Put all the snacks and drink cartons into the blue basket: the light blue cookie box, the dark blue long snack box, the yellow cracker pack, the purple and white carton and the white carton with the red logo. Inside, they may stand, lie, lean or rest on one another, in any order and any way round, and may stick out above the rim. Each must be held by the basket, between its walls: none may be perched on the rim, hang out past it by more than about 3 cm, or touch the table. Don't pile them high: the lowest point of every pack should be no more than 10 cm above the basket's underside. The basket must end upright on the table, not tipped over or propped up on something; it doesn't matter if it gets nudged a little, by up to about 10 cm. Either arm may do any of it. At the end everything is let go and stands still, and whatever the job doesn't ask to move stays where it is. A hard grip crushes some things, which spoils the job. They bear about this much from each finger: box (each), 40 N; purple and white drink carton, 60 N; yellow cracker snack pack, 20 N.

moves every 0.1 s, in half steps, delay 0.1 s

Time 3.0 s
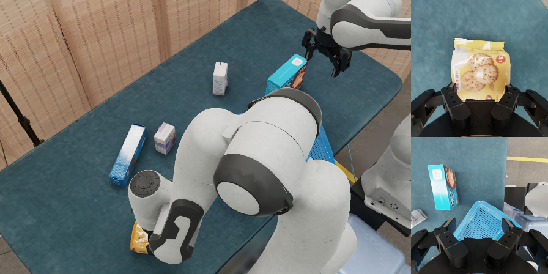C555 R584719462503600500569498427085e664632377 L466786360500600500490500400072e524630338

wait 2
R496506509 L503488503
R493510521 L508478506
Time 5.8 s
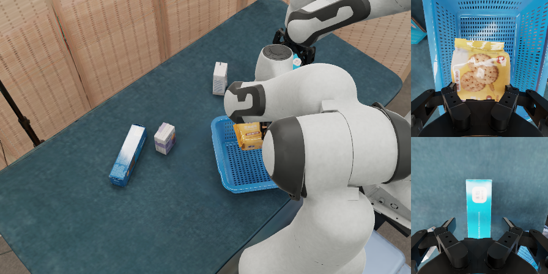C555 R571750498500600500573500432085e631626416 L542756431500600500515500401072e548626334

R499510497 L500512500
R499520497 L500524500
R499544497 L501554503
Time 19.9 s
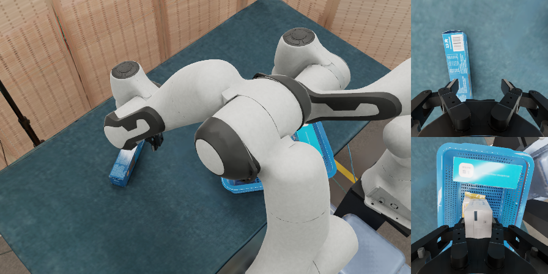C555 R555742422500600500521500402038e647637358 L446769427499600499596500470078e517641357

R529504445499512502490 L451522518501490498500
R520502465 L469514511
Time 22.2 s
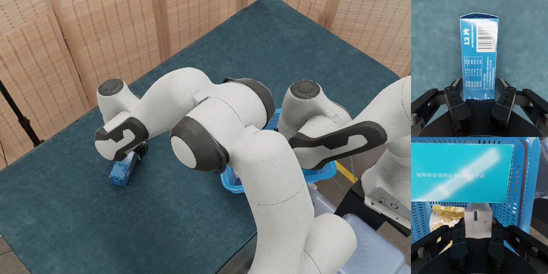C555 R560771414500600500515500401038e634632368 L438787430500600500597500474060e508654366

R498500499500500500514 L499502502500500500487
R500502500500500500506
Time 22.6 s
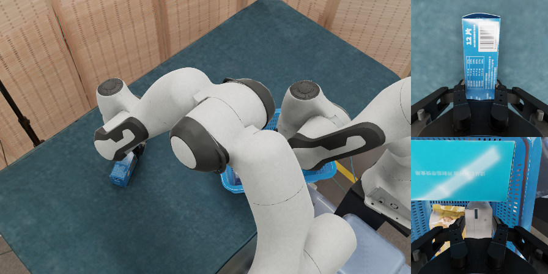C555 R559771414500600500515500401052e634632368 L438786430500600500597500474042e508654366

hold
hold
hold
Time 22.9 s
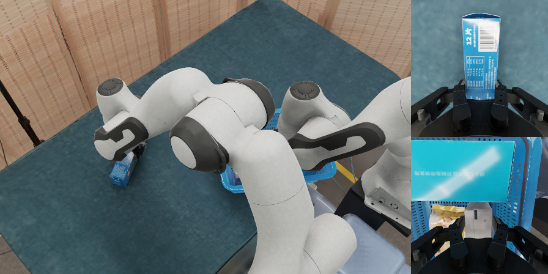C555 R560771414500600500515500401052e634632368 L438787430500600500597500474042e508654366

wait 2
R500488500 L508492501
R500474500 L517482501
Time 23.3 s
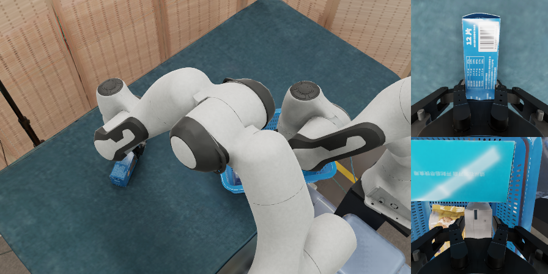C555 R560771414499600500515500401052e635632367 L438786430500600500596500474042e508654366

R503440503 L543456501500506500500
R505416504 L559432500500510500500
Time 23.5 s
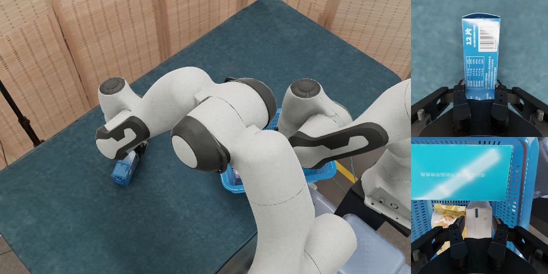C555 R560766415499600500515500401052e640634363 L442784431500600500596500472042e511651365

R522402534 L582412497500516500500
R538408563 L591408496500522500500
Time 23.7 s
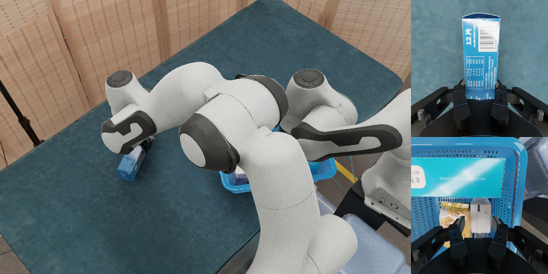C555 R561756417499600501515501401052e647638357 L449775431501600500594500467042e516645361

R556432597 L600414496499528502500
R561452605 L600420496499532502500
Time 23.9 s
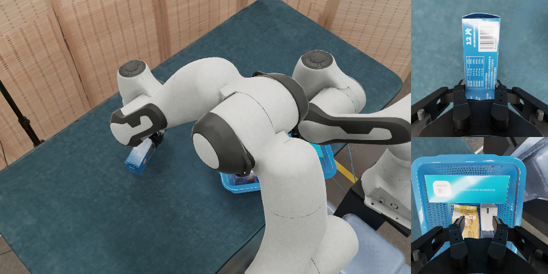C555 R565750424499600501515501401052e650640354 L457768432501600500591500459042e521640357

R565472611 L604432497497536501500
R564480613 L606440496498540499500
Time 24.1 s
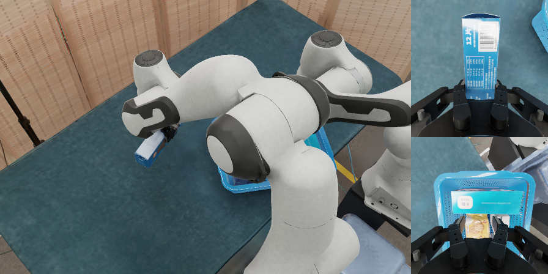C555 R573745438500600500514500401052e647640354 L471759432500600500583500445042e528633350

R562490612 L610458498500544500500
R561496614 L611472496500544500500
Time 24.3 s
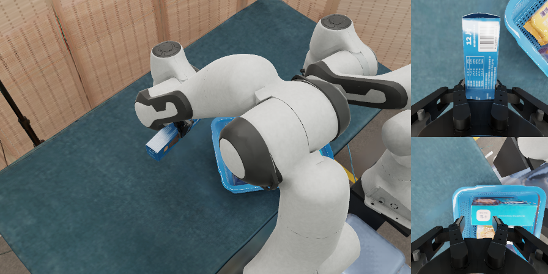C555 R580744450500600500514500401052e642637357 L483754433501600500573499431042e533630345

R552496601498498499533 L613490497500546500500
R544496585500498500533 L613496501502546501500
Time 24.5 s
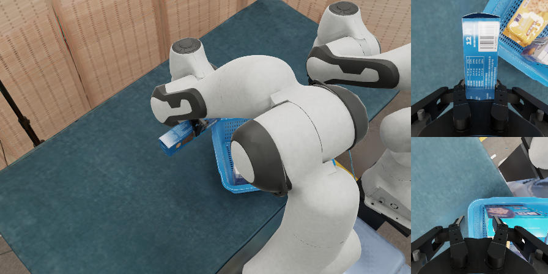C555 R586744461500600500515500401055e636634363 L495753433501600499560499420042e537628341

R525496552500500500530 L616500500502544501500
R516498533500500500521 L616500499502544501500
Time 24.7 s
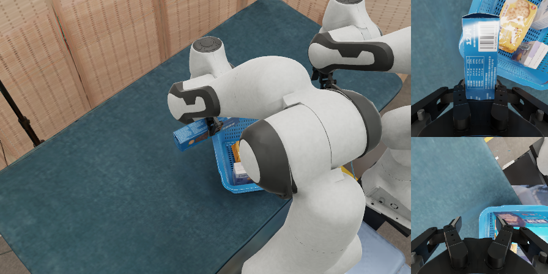C555 R589744468500600500514500401073e634632368 L507753433501600500545499411042e540627339

R505498513500498500512 L616498499500540500500
R500496504 L617502501500536500500
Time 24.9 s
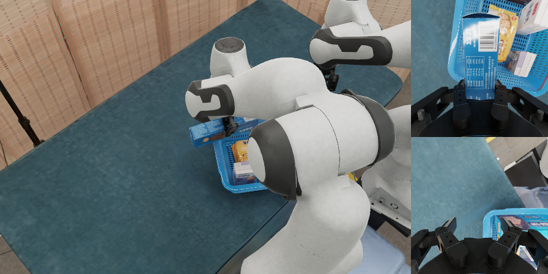C555 R590744470500600500515500401085e633631370 L520753434500600500530499405042e543627337

L607506501500528500500
L591508501502518501500
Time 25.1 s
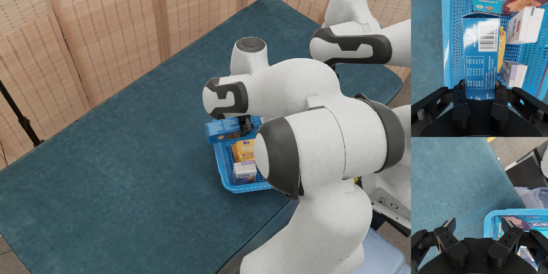C555 R590744470500600500515500401085e633631370 L532754434500600499519499402042e546626337

L555510498502508501500
L531510498
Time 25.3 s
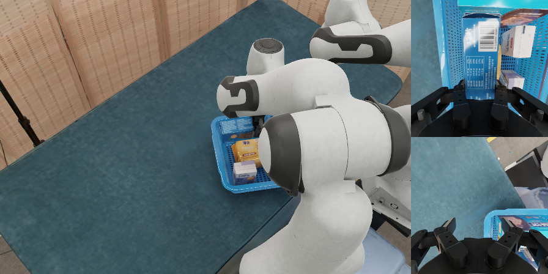C555 R590744470500600500515500401085e633631370 L540755434500600500515500401042e547626337

L507506499
hold
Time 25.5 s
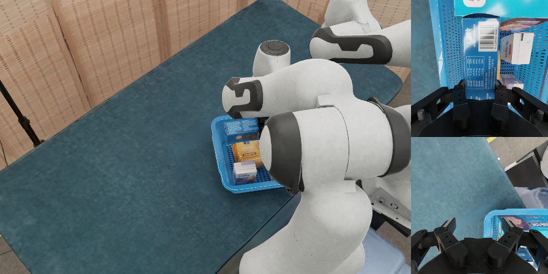C555 R590744469500600500515500401085e633631370 L541756434500600500515500401042e547626337

hold
hold
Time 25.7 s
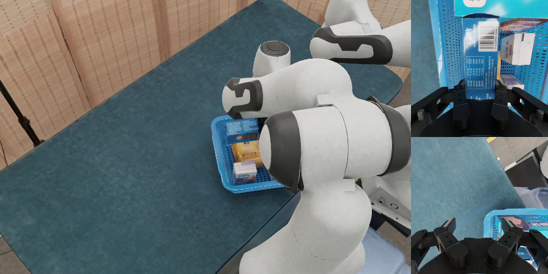C555 R590744469500600500515500401085e633631370 L541756434500600500515500401042e547626337

hold
hold
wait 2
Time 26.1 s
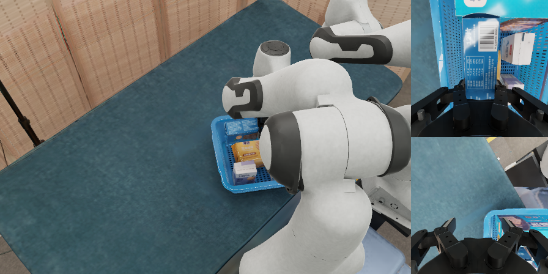C555 R590744469500600500515500401085e633631370 L541756434500600500515500401042e547626338

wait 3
L500510500
L500520500
L499546502
L501564503
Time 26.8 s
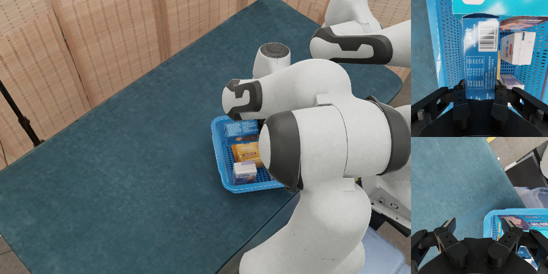C555 R590744469500600500515500401085e633631369 L541760434500600500515500401042e546627340

L500566504
L500554504
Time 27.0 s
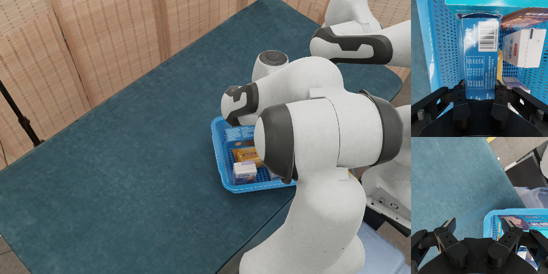C555 R590744469500600500515500401085e633631369 L541767434500600500515500401042e545629345

L498532504
L499520502
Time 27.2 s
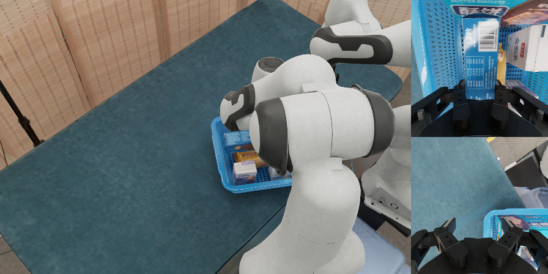C555 R590744469500600500515500401085e633631369 L541771434500600500515500401042e544630348

L499510502500500500515
L499504502500500500515
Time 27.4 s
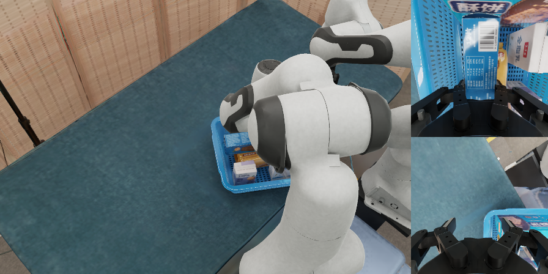C555 R590744469500600500515500401085e633631369 L541772434500600500515500401046e544630349

L501502503500500500512
hold
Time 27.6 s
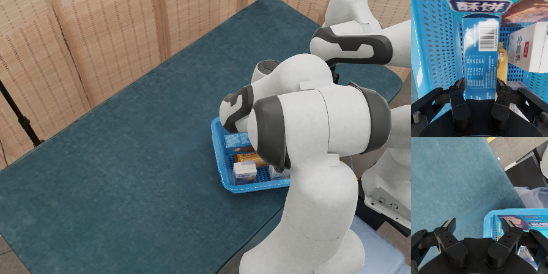C555 R590744469500600500515500401085e633631369 L541772434500600500515500401057e544630349

hold
hold
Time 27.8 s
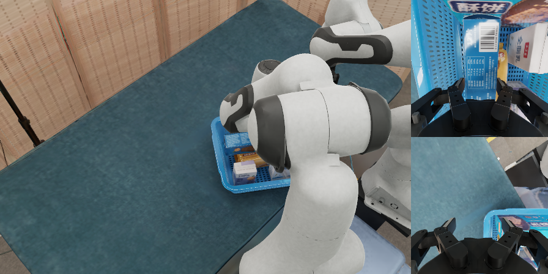C555 R590744469500600500515500401085e633631369 L541772434500600500515500401057e544630349

hold
hold
L499488502
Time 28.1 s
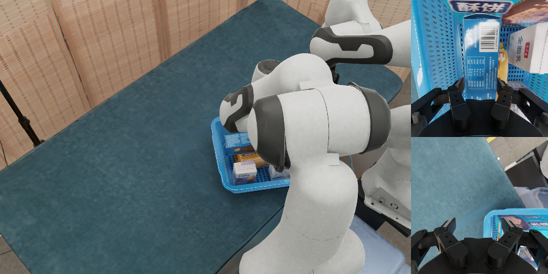C555 R590744469500600500515500401085e633631369 L541772434500600500515500401057e544630349

L500476500
L499440497
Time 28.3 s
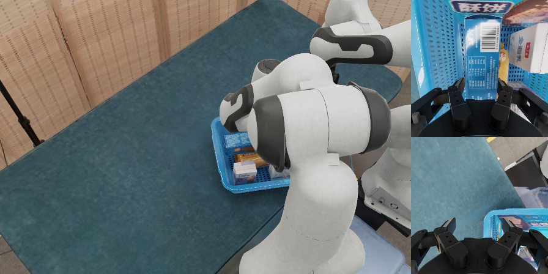C555 R590744469500600500515500401085e633631369 L540770435500600500515500401057e544630347

L502416496
L502386496
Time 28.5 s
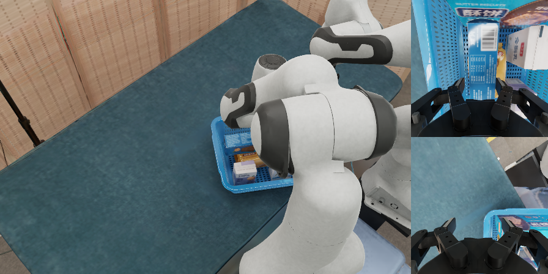C555 R590744469500600500515500401085e633631369 L540762435499600500515500401057e546628342

L502376496
L502386496499500497528
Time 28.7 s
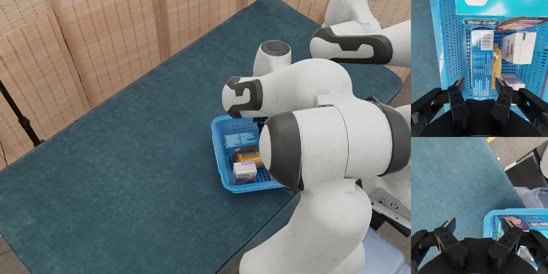C555 R590744469500600500515500401085e633631369 L540749435499600500515500401057e548626333

L502404496499502497528
L503442497498502499524
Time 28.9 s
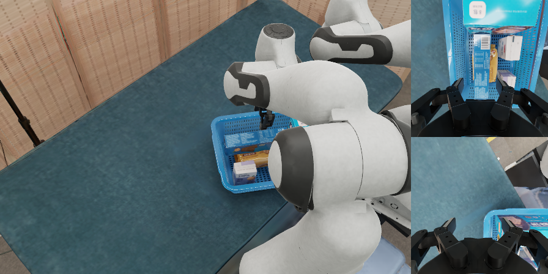C555 R590744469500600500515500401085e633631369 L540738434500600500515500401070e550625327

L502464496498500499515
L502488496498500499506
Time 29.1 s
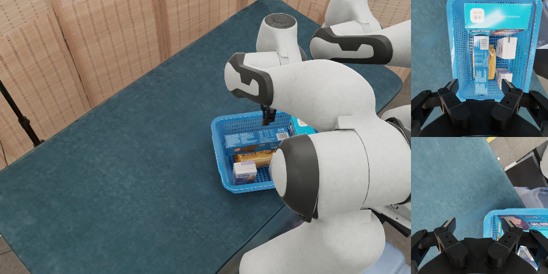C555 R590744469500600500515500401085e633631369 L540734434500600500515500401085e550624325

L502496496
hold
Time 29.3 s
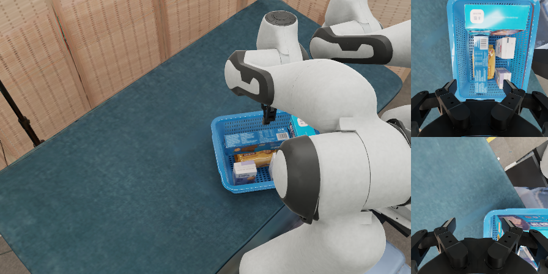C555 R590744469500600500515500401085e633631369 L540734434500600500515500401085e551624325

hold
hold
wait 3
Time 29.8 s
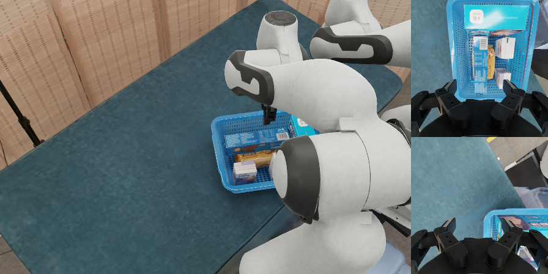C555 R590744469500600500515500401085e633631369 L540734434500600499515499401085e551624325

hold
hold
